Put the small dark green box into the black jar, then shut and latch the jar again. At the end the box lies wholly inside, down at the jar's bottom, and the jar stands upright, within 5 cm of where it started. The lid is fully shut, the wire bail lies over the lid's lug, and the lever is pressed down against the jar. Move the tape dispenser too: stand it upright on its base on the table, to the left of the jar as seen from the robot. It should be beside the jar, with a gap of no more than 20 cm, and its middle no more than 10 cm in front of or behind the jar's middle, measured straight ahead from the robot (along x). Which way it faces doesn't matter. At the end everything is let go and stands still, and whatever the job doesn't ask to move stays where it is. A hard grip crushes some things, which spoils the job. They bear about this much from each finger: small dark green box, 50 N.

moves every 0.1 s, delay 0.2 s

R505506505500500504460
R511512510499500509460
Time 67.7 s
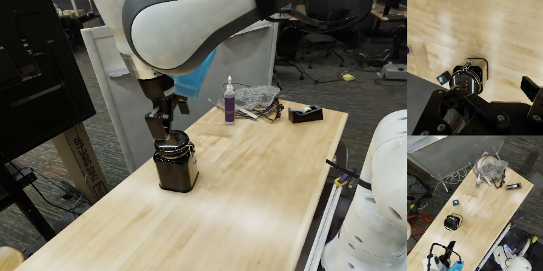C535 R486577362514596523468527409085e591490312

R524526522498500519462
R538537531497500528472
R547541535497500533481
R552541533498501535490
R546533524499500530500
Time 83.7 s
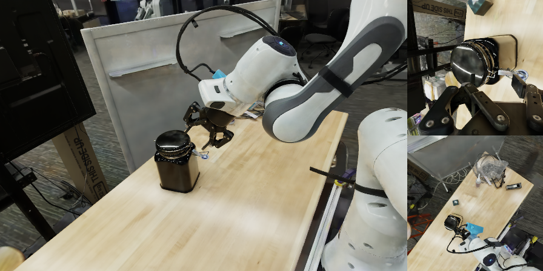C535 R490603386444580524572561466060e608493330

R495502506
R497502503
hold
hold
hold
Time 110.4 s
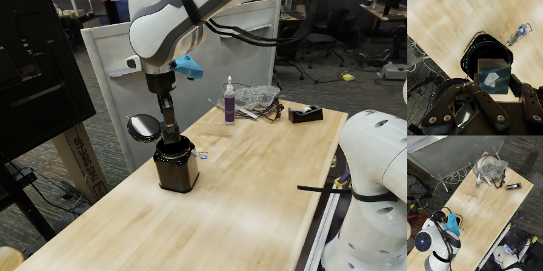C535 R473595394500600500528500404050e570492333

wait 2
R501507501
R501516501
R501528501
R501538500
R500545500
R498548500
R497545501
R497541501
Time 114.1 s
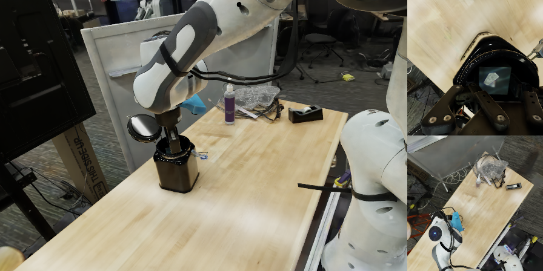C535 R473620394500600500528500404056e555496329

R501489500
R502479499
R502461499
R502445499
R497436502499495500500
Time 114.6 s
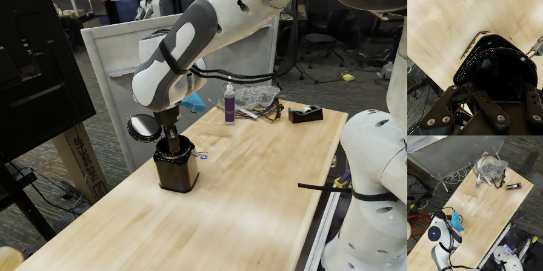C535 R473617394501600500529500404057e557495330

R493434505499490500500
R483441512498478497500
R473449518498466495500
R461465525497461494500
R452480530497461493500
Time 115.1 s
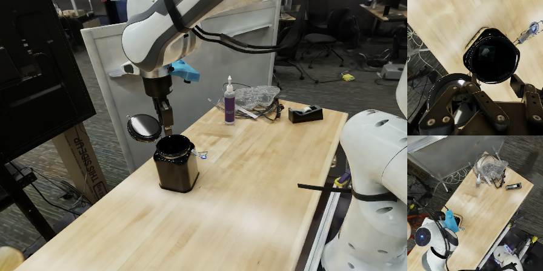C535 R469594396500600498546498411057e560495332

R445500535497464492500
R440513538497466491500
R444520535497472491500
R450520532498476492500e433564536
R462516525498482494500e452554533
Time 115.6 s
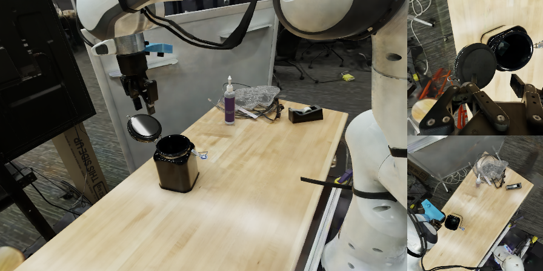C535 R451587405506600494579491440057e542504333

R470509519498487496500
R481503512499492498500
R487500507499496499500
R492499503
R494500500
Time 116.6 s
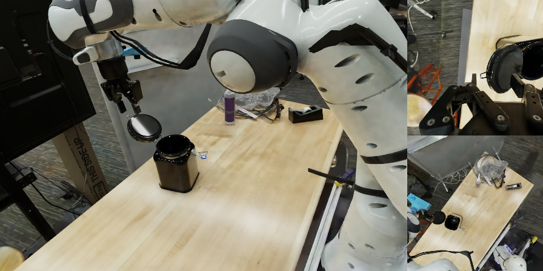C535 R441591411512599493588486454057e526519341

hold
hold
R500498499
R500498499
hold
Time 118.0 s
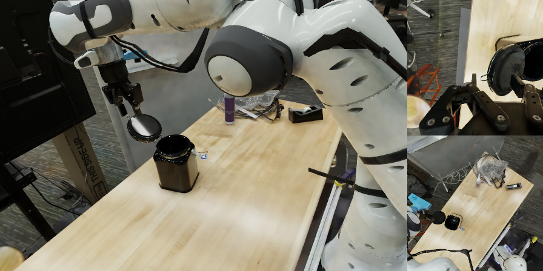C535 R442595411514599492587484454057e526521342

R503503496502500501492
R506497494502500501492
R510488492502500502494
R515480491
R520474489502500501490
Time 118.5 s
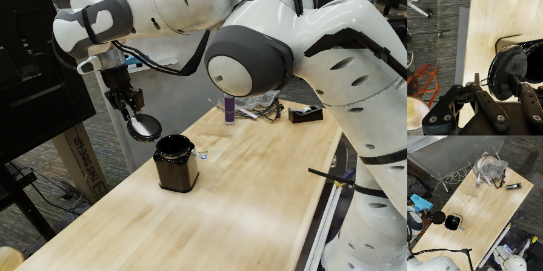C535 R442597410514599491587484454048e526519341

R524471488502500500490
R529473486502500499491
R533477483501500497500
R536481481501500496500
R538484480500500496500
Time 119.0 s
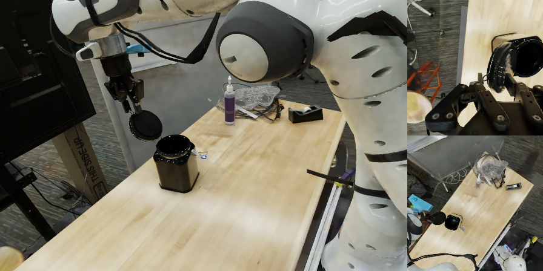C535 R446586408511599492588486454037e532513338

R538489480504501503500
R538493480508501509500
R537497479512501518500
R538501474513501523500
R538506468512500526500
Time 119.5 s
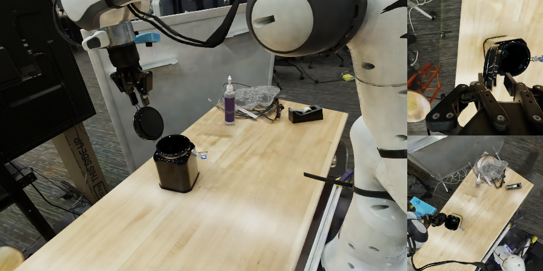C535 R454580407506600499588494454037e545503334

R538510463511499528500
R536514460511498528500
R533515458511497528500
R529515456510496527508e597498496
R527515458509496525508e581502491
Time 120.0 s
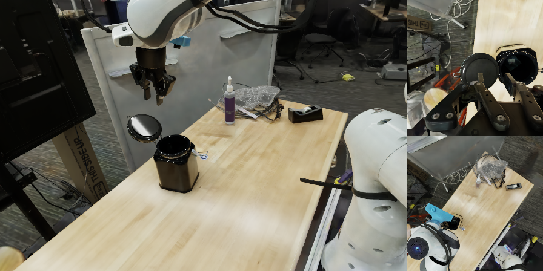C535 R464580405477596518584529454037e577491333

R527518462508497521515
R527522465507497518509
R525528467505497513507
R523532468502498509500
R518534471501498506506
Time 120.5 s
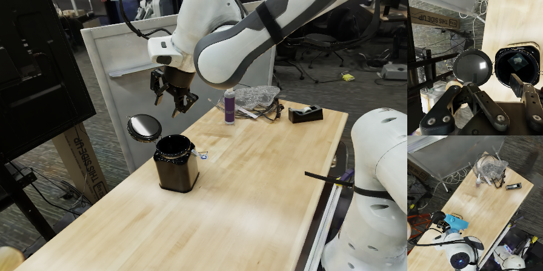C535 R473585399455586526576552460054e597491332

R514533474500498504506
R510531477500498503500
R508530480500498503500
R506528482501498502500
R505527483
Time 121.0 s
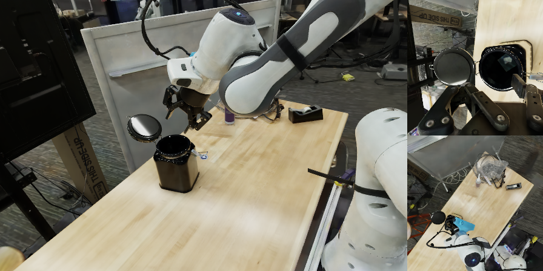C535 R479595394453584526574554460060e599491330

R505523484
R505521483
R509512481500499503500
R514505478499500503500
R519498474493510506460
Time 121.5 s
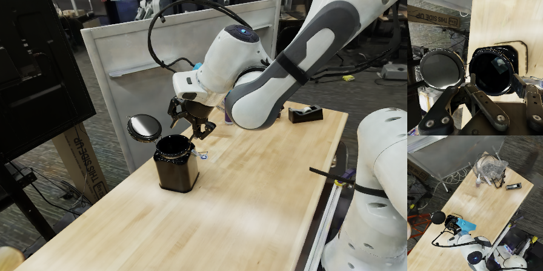C535 R481602393453584527574554461060e597490330

R523492471487519508460
R527489468481530511460
R531488466476537512460
R532489465474541512462
R533490465474543512471
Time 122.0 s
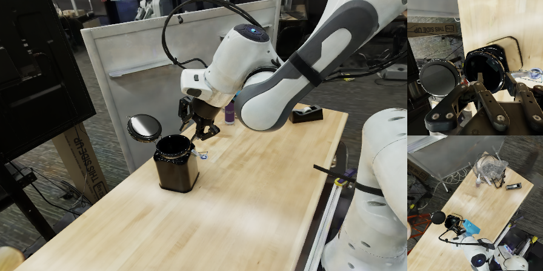C535 R488600391455585527556551435029e603491325

R533493466474544512480
R533496467475545512490e547520463
R533498468475545512500e545522462
R533499468476546512500
R530500470478541510500
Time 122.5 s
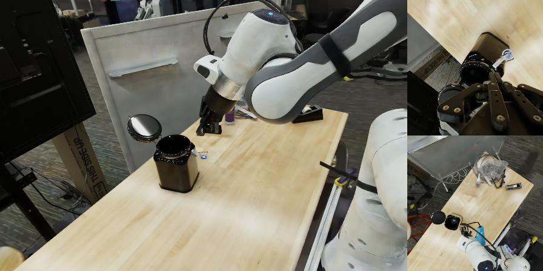C535 R498596385458588524502527404000e615495314

R527501473481536509500
R522503477486527507500
R518504480490520505500
R513506483494512503500
R509507486496507502500
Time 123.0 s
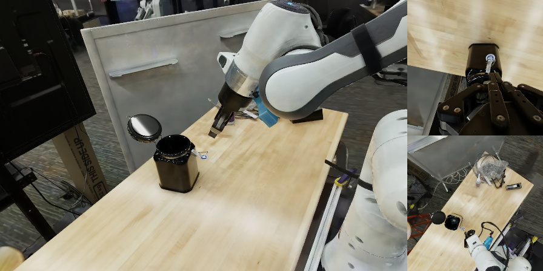C535 R505594379460589522459504409000e624500304

R507508488498503501500
R506509489
R505509489
R505508490
R504506491
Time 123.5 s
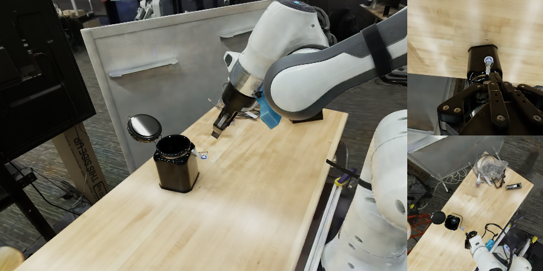C535 R507594378460589521454501411000e626502302

R502503494
R501501496
hold
hold
hold
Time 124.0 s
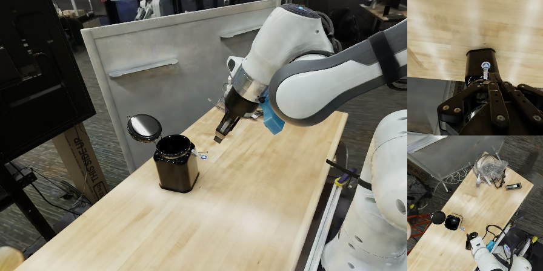C535 R508595376460589521454500411000e627503301

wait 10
R499500501
R498499502
R498499502
R498499502
R499499501
hold
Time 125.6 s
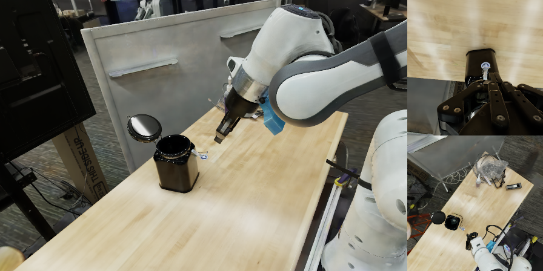C535 R508596376460589521453500411000e627503301

hold
hold
R495494502501495498540
R491489504502490495540
R482477510503479489540
R476469515504470483540
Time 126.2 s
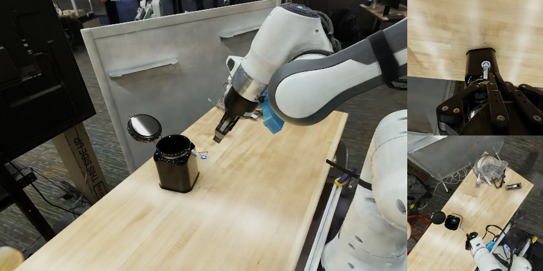C535 R507594376460589521455501410012e626502303

R466467522503463480540
R458469529503459478539
R448481536501456477530
R441491542499455477521
R435498546498454477513
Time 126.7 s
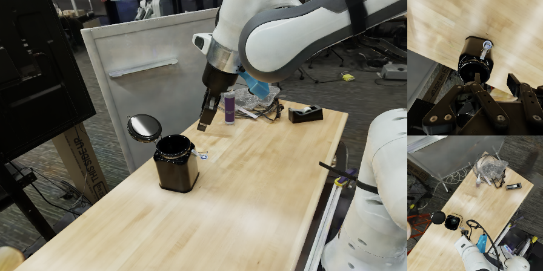C535 R495581381469594512498512401055e614496315

R430501546496453477500
R428501546495453478500
R426500546495453479500
R428504544494457480500
R431508542493461481500
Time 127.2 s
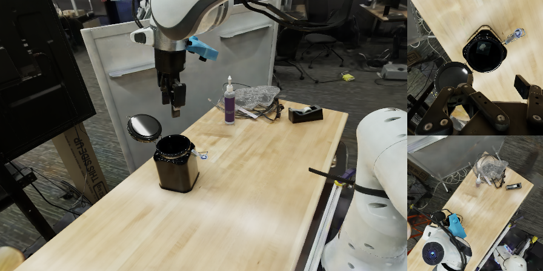C535 R471581394491600500554505416068e578493331

R436514539491467483500
R441517539490472484500
R448513537491479488500
R450505535492483493500
R453489530495487498500
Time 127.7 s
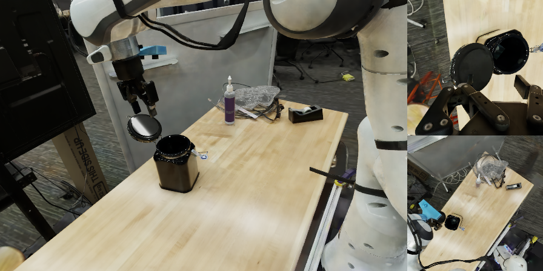C535 R454593403519598490580479444068e541505338

R500500500500500500500
R500500500
R504506499
R505506499
R505504499
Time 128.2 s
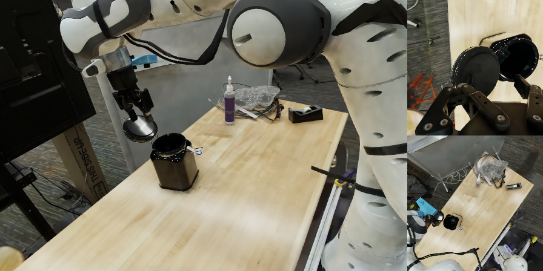C535 R451597404521597491580478445068e533513341

R505502500
R504501500
R504500500
R506499499
R507497499
R508495498
R509492498
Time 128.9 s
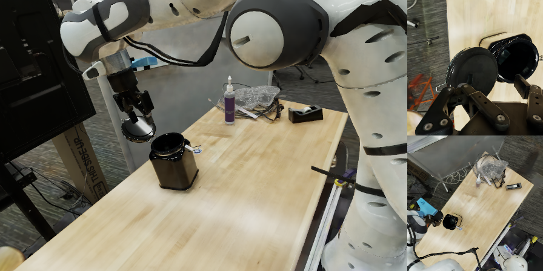C535 R451598404522597491580477445068e533513341

R509490497
R510489497
R509487498
R508486498500499501500
R506479499500497502500
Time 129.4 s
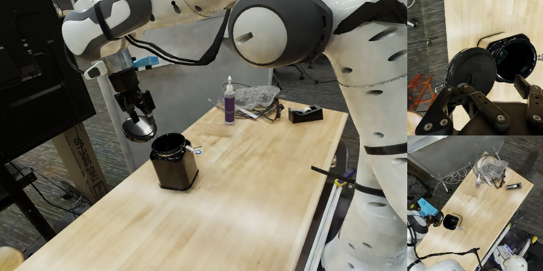C535 R453597404522597490580477445068e534512341

R504473500499495503500
R500471502499493503500
R497470504498492503500
R493475507498492502500
R490480509497493501500
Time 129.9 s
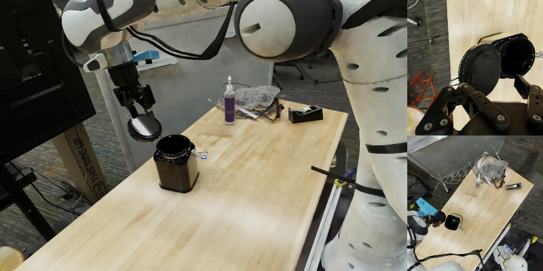C535 R452592404518598491582480447068e535511341

R486486512497494500500
R482492514497494499500
R480496514497495498500
R480498512496495499500
R484497508496496499500
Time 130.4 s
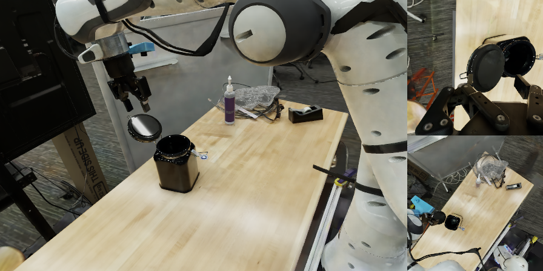C535 R448588408518598492585480451068e533514344

R489495505497497500500
R493492502497497500500
R495490499497497501500
R497489497496497501500
R498490497496498501500
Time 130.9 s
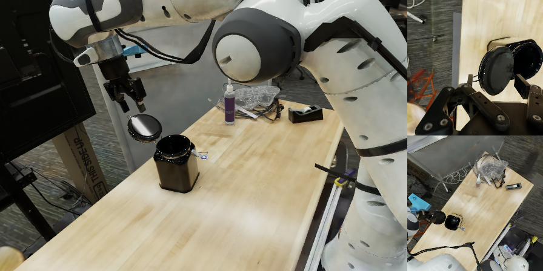C535 R445590410520598493585479452068e528520347

R498492499497498501500
R498495500
R498498500
hold
hold
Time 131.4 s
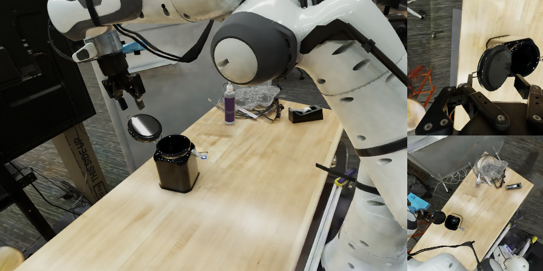C535 R444588410519598490586478454068e528521348

hold
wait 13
R498502501500500499500
R495506503499500498500
R493510504499500497500
R489514506498500497500
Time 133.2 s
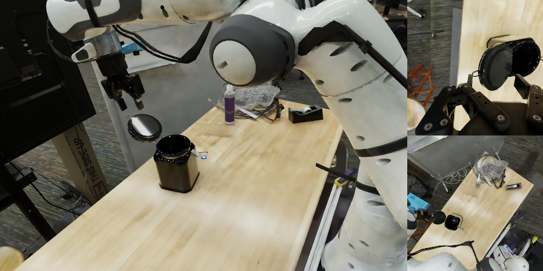C535 R444588410520597489586477455068e527523349

R489518505498500496500
R490519505498501496500
R493520503498501496500
R496520501498501496500
R499518498498501496500
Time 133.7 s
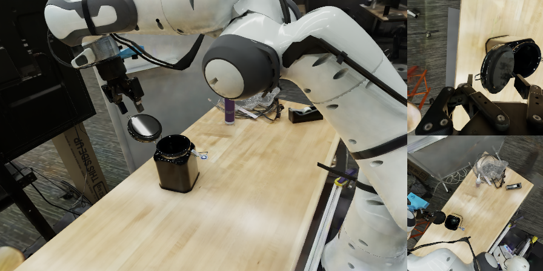C535 R443592410525596487585472456068e524529352

R501515497498501496500
R502512495498501497500
R504510495498501497500
R502507496499501497500
R502506497
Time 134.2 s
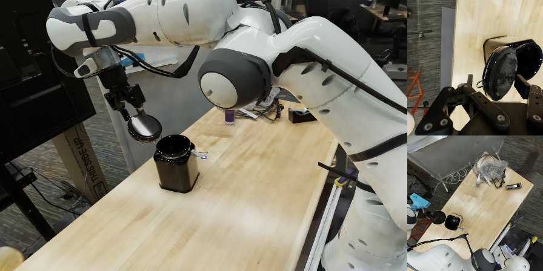C535 R445597410529595485584467457068e522533353

R500505498
R499505499
R499504499
R499504499
R499504500
R499502501
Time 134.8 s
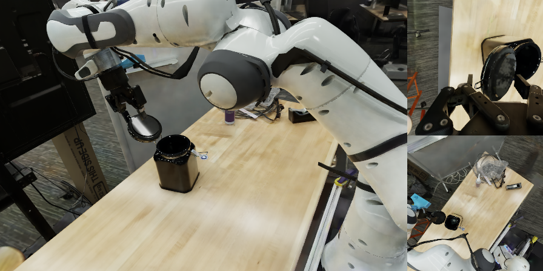C535 R445598409530594484583466457068e522533353

R499501502
R500499503
R500499502
hold
hold
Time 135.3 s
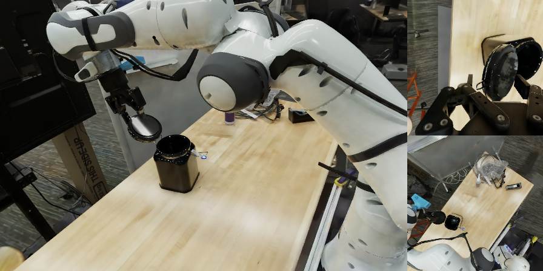C535 R445599409530594484583465456068e521534354

hold
hold
hold
hold
R502497499
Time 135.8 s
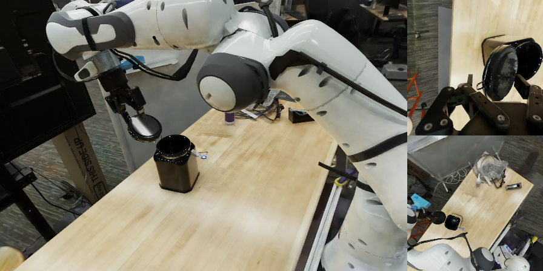C535 R445599409531594484583465456068e521535354

R504494498
R506490496500500500486
R508485495499500500486
R509481493499500500489
R511478492
R512478491499500501488
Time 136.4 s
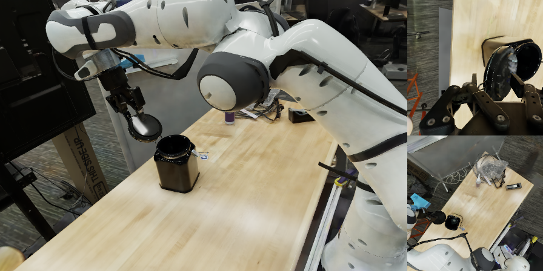C535 R446597409531594485583466456054e522534353

R513478491499500501488
R515478489500500501491
R517480487500500501500
R518481485501499503494
R517483485501499505494
